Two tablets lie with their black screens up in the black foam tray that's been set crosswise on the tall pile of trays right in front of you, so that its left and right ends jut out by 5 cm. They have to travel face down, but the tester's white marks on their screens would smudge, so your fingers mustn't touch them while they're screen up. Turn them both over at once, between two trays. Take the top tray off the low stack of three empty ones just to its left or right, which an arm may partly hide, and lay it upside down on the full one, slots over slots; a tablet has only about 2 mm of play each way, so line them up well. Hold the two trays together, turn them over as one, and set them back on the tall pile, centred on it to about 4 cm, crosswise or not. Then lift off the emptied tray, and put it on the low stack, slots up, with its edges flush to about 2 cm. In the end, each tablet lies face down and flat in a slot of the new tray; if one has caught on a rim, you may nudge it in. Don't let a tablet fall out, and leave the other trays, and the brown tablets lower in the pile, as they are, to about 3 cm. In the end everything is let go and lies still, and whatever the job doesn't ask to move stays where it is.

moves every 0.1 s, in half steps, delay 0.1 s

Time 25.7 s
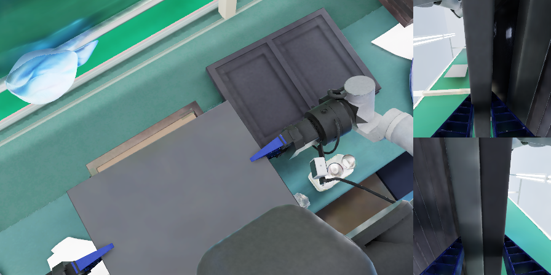C574 R524723302416501446499400500050e617688291 L454715257585504553496600498023e424684166

R500502502500500500481
R500502502500500500481
hold
hold
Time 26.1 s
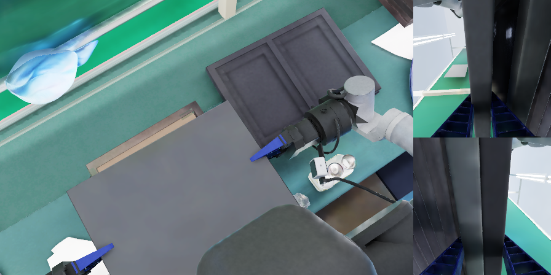C574 R524723302416501446499400500050e617688291 L454715257585504553496600498023e424684166

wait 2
L500498502502500500514
L500496502502500500510
R500500500500502500480 L491496496500500500506
R500500500500502500480 L484500490
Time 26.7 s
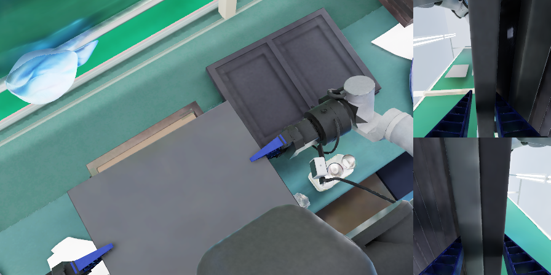C574 R524723302416501446499400500051e616688291 L454715257585504553497600499034e424684166

R500500500500500500480 L462502479
L448502469
L451508474500498498513
L463516483501498496513
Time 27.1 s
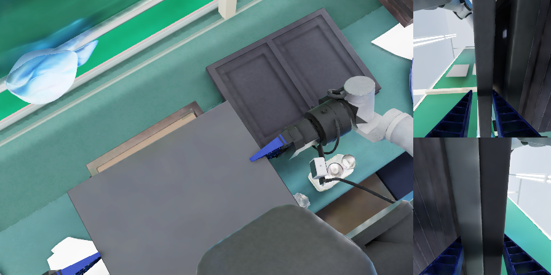C574 R524723302416501446499400500050e617688291 L447715252585503553497600499036e423683167

R500500500500500500482 L480530491501498496528
R500498500500500500482 L491540496501498496521
R500498500500500500482 L504542501501500496520
L513540507499500498510
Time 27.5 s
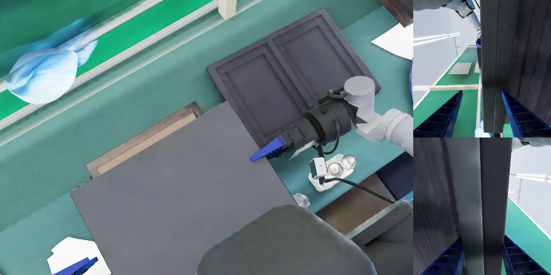C574 R524724302416501446499400500049e617688291 L443720251584499554501600501067e424687171

L523526514
L529514517
L529508515
L524510510e499496498
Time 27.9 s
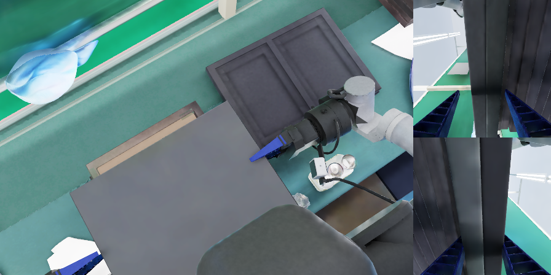C574 R524723302416501446499400500049e617688291 L447723254584498554501600501074e425690172

L513508505e496494501
L512506503498500501486
L511504507500500500486
L513506505500500500492
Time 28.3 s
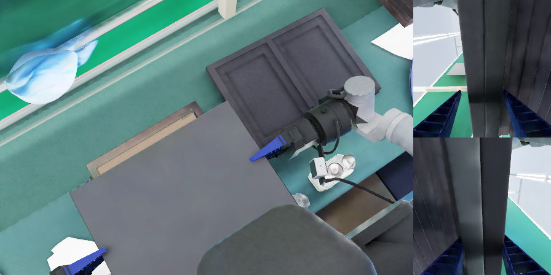C574 R524723302416501446499400500049e617688291 L450723256584498554502600501065e425690172

L513506505
L511506505
L511508505
L510508502
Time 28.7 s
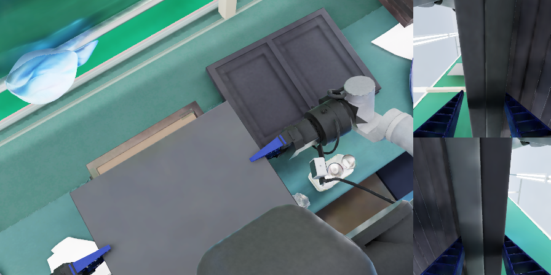C574 R524723302416501446499400500049e617688291 L452723257584498554502600502061e425690172

L506506499498500501470
L504508499498500501470
L502502499498502500481
R500500500500500500484 L500500498498502500485
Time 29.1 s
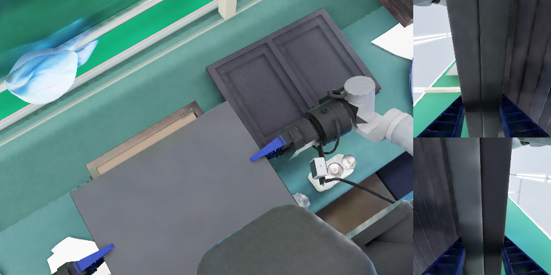C574 R524723301416501446499400500047e617688291 L453724257584499554501600501047e426691171

R500500500500500500484 L502500499500500500485
R500500500500500500484 L502500499500500500485
hold
hold
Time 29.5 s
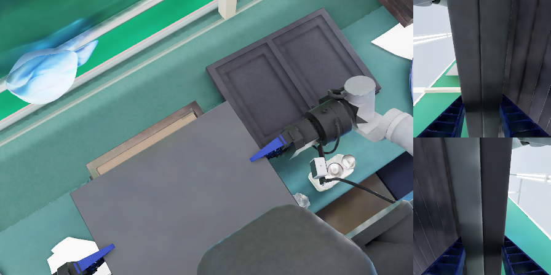C574 R524723302416502446498400500047e617688291 L453724257584499554501600500047e426690171

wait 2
R500496500 L500496500
R500492500 L500492500
R497462503512500509490 L497462503513500507490
R494432509525500516490 L494432507525500514490
R491424510532500520490 L491424510532500520490
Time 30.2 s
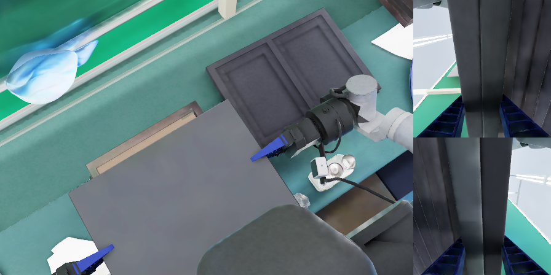C574 R524719302416502446502400494047e618686291 L453720257584499554498600505047e425689170

R493432511534500523490 L494432509534498521490
R493440511534500523490 L493440511536498521490
R493444511536500523490 L493444511536498521490
R493446511536500523490 L491446510536500521490
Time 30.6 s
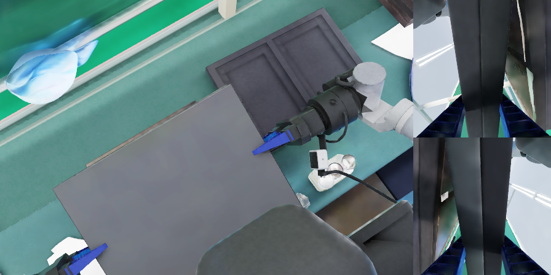C574 R522707304416502446517406471047e621683291 L452707259584499554483594529047e424685167

R494446509534500523490 L491448510536500521490
R494448509534498523490 L491448510536498521490
R494450509536498523490 L494450509536498523490
R494454509534500523490 L494454509536498521490
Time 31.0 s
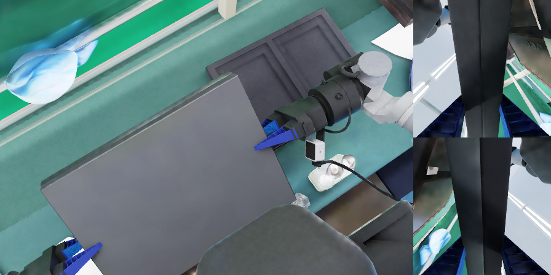C574 R521697305416502446531419449047e621682291 L451698261585499553469581551047e424684167

R494458507534500523490 L494458509534498521490
R494460509534500523490 L494460509534498521490
R494460509534500523490 L492460508534500521490
R494464507534500523490 L494466509536500521490
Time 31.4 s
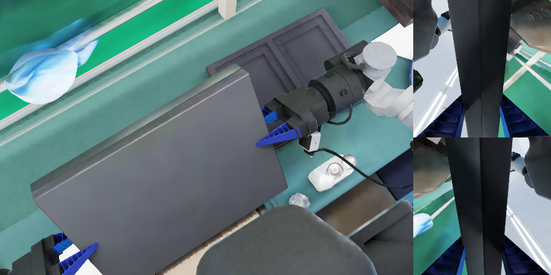C574 R520690306416502446542439432047e620683292 L450690262585499553458561567047e424684167

R497466505536500523490 L494468507536498521490
R497470505536500523490 L495470505536498521490
R497472505536500523490 L494472507536498521490
R497476505536500523490 L494478507536498521490
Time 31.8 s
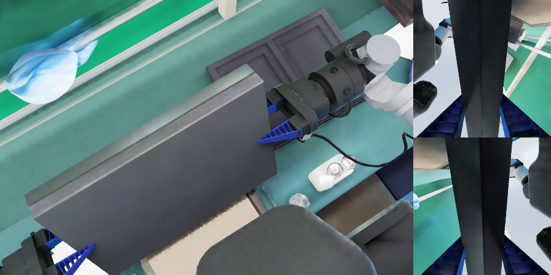C574 R520684307416502446550468420047e618685293 L449685263585500553450532580047e424687170

R497480505536498523490 L497480505536500521490
R497486503534498523490 L497486505536500521490
R498486501533500524490 L497488503536498521490e500506508
R500492500533500524490 L498492500536498521490e502506507
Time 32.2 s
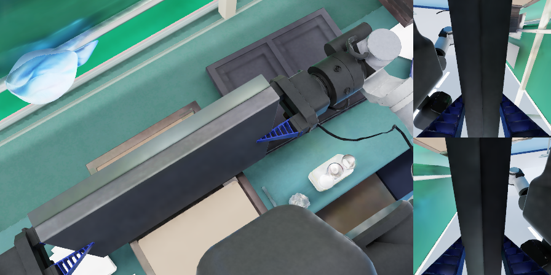C574 R519682308416502446553494416047e615688293 L449683263585500553447506584047e424689172

R500494500533498524490 L498496500537500519490
R500498500533498524490 L500502502537500519490
R502500499533500524490 L500502500536500521490
R503504497533500524490 L500506498536500521490
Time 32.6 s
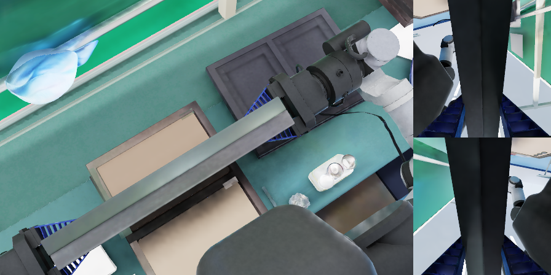C574 R519684308415502447552527419047e612692293 L449684263585500553449473581047e426692174

R503508497534498523490 L500512498536500521490
R503514497534498523490 L501518496537498519490e506508501
R503518495534498523490 L501520496536498521490e504506499
R503520495530498522490 L501522496531500518490
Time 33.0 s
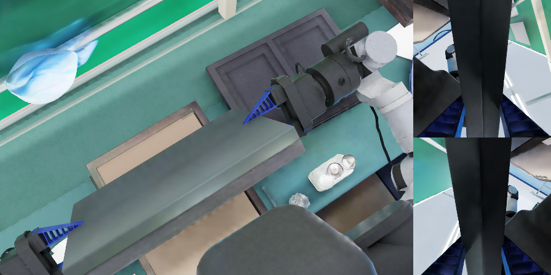C574 R520687307415502447547551428047e609695292 L450687262585500553454448572047e427695175

R503520495528498519490 L501522496529500517490
R504520493526498519490e503500497 L503522497527500515490
R506522493526498519490e507496498 L503524497527498515490
R506520493521498515490 L501524496523498514490e499498494
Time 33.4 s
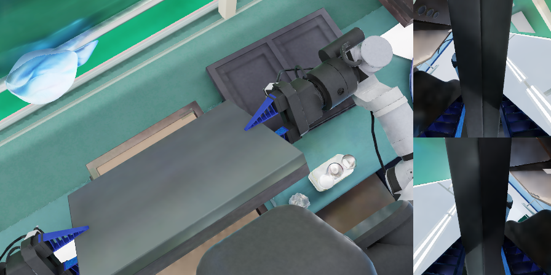C574 R520692307415502447539571441047e607697291 L450693261585499553462429559047e429697176

R504520493520498513490 L501522496522498511490e496492491
R504522493521500515490 L500526498520500511490
R503522495521500515490 L500526498520500511490
R505522495520498513490e508494500 L500524498520498511490
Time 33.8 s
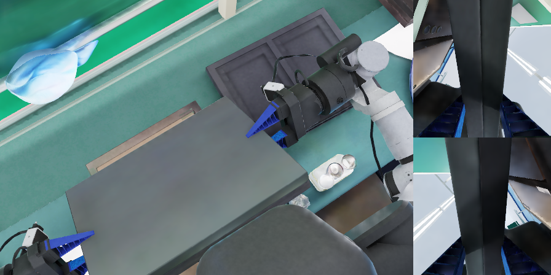C574 R521698305415502447531583453047e607699290 L451698260585499553470417547047e430698175

R505522495520498513490e512490503 L502524499521498513490e501498494
R504524493520498513490 L500526498520498511490e498494493
R504524491518498512490 L501528496518498511490
R504526491518498512490 L501528496520498511490
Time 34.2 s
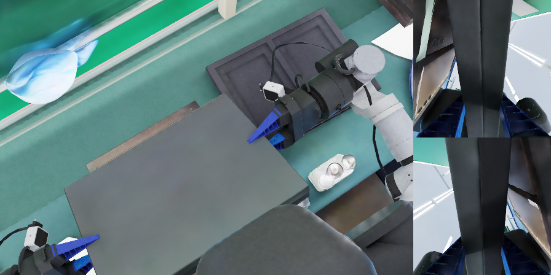C574 R521703305415502447523591466047e608698289 L452704259585499553478409534047e431698175

R506524493518498512490e508494500 L500526498518498511490
R504524493518498512490e510490502 L500524498518498511490e497496497
R504524493516498512490 L500526498518498511490e493492496
R504526493516500510490 L500528498516498510490
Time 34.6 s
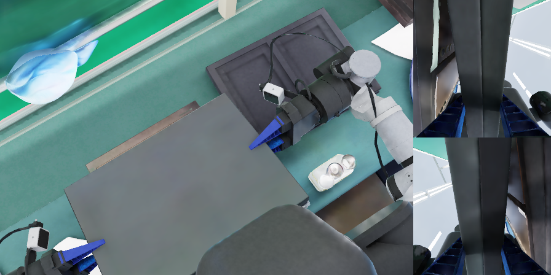C574 R522709304415501447515597479047e608699289 L453709258585499553486403521047e432700175

R506526493516500510490 L500528498516498510490
R506526493514498510490e503494503 L500528500515498508490
R503526495514498510490e504492507 L500528500515498508490
R503524495512498509490 L500526500515498508490e491492502
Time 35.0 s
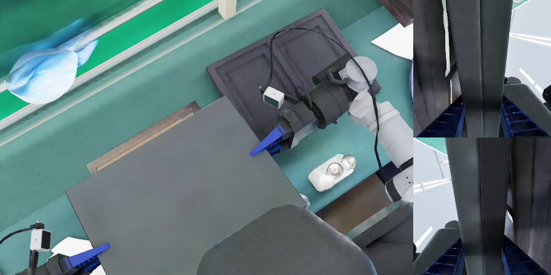C574 R523715303415501447508599490047e607699288 L453716257585500553493401510047e432700176

R503524497511498507490 L498524501511498507490e487488501
R501524496507498506490 L498526501507500504490
R503526497509498506490 L500528502507500504490
R503524497507498506490e504490509 L500526502507498504490
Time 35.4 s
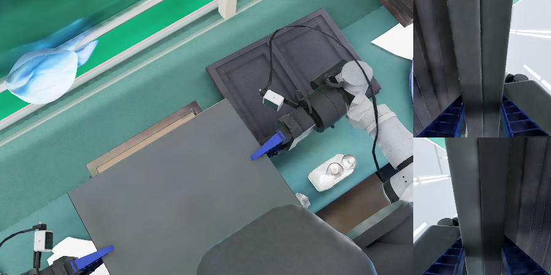C574 R523721302415501447503600497047e606700288 L454721257585500553498400503047e431700177

R501514496e509484514 L498516501e491492502
R500506498 L497508503e487488501
R500502498500500500514 L495502503500498500514
R502500500500500500514 L495502503500498500514
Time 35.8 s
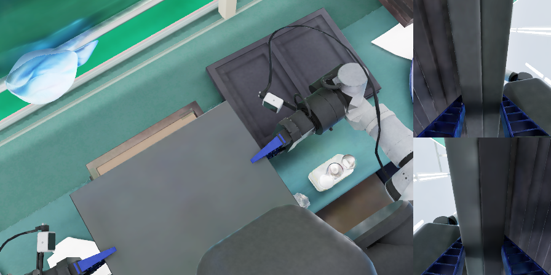C574 R524724302416501446501600500049e607699290 L454724257585499553499400500049e431699177

R505500503500500500509 L491502502500498500509
R509500504 L488504497
R515498508e511480513 L483504494500496500500e487484493
R518498512502502500500e513478513 L480504491500494500500e486480490
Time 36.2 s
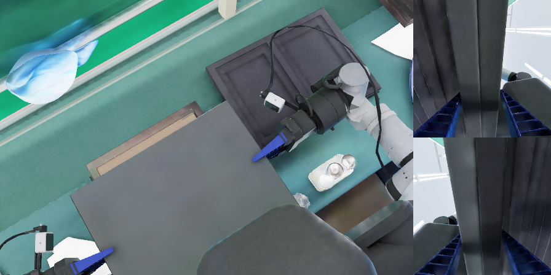C574 R525724303415501447501600500060e607698290 L452724256585498553499400499059e430699177

R518502511 L480508491498494501500
R515500508 L483506492498494501500
R511500505 L487506493
R511500507500502500500 L487506495
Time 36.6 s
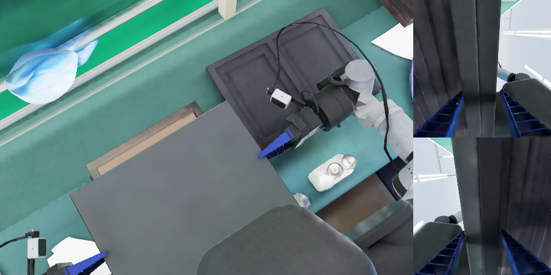C574 R528724305415502448502600500060e609695292 L449724254583499556499400499060e428696176

R511498507e508484510 L487504495498496500500
R513498507e507482512 L486502497e489484495
R509502504 L487504495e489484493
R507500504 L489508495498496501500
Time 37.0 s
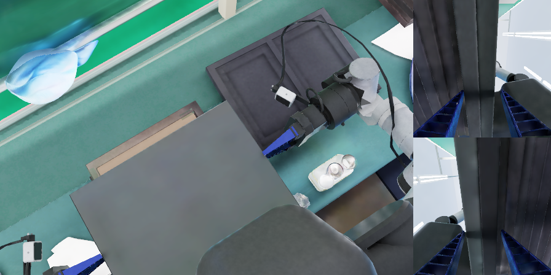C574 R530724306414502449502600500060e610693293 L447723253582498557498400500060e427695175

R509500504 L491506496
R507500504500502502500 L491506496
R505498503 L490504498
R506502501500500500488e505486512 L490502498500496500489
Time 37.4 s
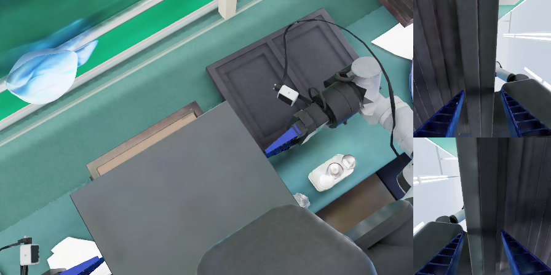C574 R531724307414501449502600500060e610693294 L446724252582499557499400500060e426693175

R506504501500500500488e503484513 L492498498500496500489e491484494
R504508501500500498493 L492498498500496502493e489482493
R503506503 L497502497
R503504503 L496502499
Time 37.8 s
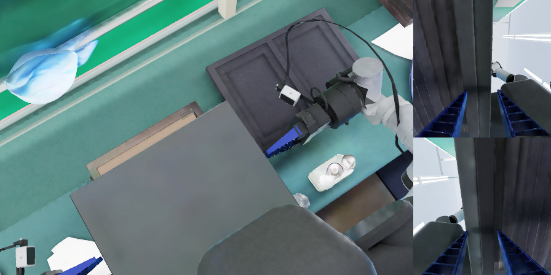C574 R533725308414501450502600500048e610691295 L444722252581499559499400499049e425691174

R500506498500498502491 L498502501498498500490
R497508495500498502491 L500498502500498500490
R497508497500500500494e498494508 L500498502500498502494
R499506498e502490509 L500500502e493486496
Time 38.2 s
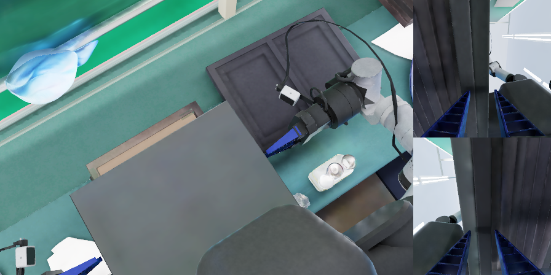C574 R532726308414501450501600500040e609692296 L445721251581498559499400499040e425691173

R499504498 Le492488498
L500506500
L497504503
L497504503
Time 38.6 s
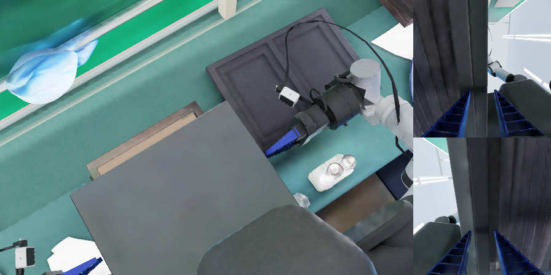C574 R532727307413501450502600500039e609690296 L445721251581499559499400500040e424689173

L498506501
L498504501
hold
hold
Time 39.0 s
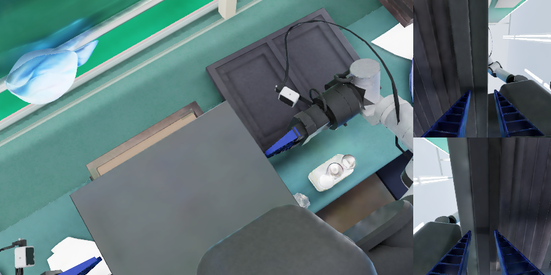C574 R532727307414501450501600500039e610690296 L445721252581499559499400500040e424689173

R493500494
R488500491
R486500488
R486500488
R492500492
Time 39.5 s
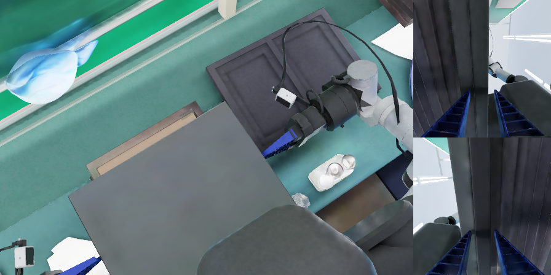C574 R530726306413501450501600501039e610690296 L444721252580499559499400500040e424689173

R492500492
R490502489
R488502489
R489500487e501494504
